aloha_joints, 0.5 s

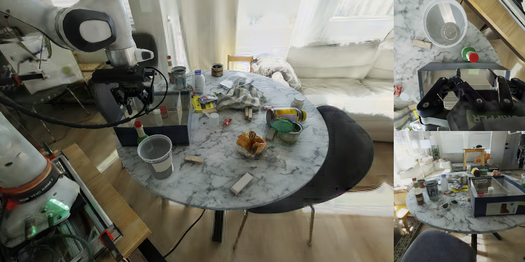R joints 6 -25 -12 -156 -12 128 -38, 352 -51 205, -8 -8 -99, -64 77 -1, 56. Camera 125 -572 576, 52 52 -68, 67 -74 -6
[0.097, -0.433, -0.203, -2.722, -0.206, 2.232, -0.657, 0.66]

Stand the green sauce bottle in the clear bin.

[0.070, -0.586, -0.272, -2.825, -0.199, 2.264, -0.751, 0.66]
